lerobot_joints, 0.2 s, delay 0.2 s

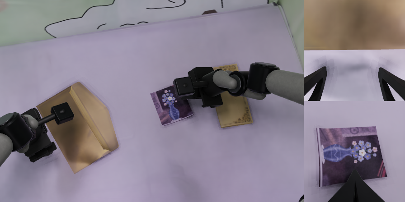R joints -57 40 -87 -76 24 -7 -33, 434 -84 27, 7 59 -81, 99 8 15, 0. L joints -41 67 -64 -106 10 39 -43, 375 298 24, 3 -10 -99, -93 -36 0, 71. Camera 24 71 1092, 36 -6 -93, -16 -99 0
{"right_j1.pos": -57.0, "right_j2.pos": 39.8, "right_j3.pos": -86.9, "right_j4.pos": -76.2, "right_j5.pos": 23.7, "right_j6.pos": -6.8, "right_j7.pos": -32.5, "right_grip.pos": 0, "left_j1.pos": -41.0, "left_j2.pos": 67.4, "left_j3.pos": -63.7, "left_j4.pos": -106.1, "left_j5.pos": 10.0, "left_j6.pos": 39.3, "left_j7.pos": -42.6, "left_grip.pos": 79}

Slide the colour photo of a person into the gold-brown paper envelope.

{"right_j1.pos": -55.6, "right_j2.pos": 38.9, "right_j3.pos": -86.4, "right_j4.pos": -74.3, "right_j5.pos": 22.8, "right_j6.pos": -7.8, "right_j7.pos": -32.4, "right_grip.pos": 0, "left_j1.pos": -40.5, "left_j2.pos": 66.8, "left_j3.pos": -63.6, "left_j4.pos": -105.6, "left_j5.pos": 9.6, "left_j6.pos": 39.3, "left_j7.pos": -42.8, "left_grip.pos": 79}
